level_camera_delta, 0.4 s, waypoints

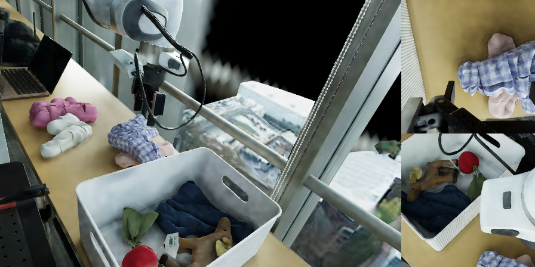R -91 356 666, -5 100 -4, -58 0 82, 88. Camera 554, 11 48 87, 97 -22 0

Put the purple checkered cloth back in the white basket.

R487542618505465495501
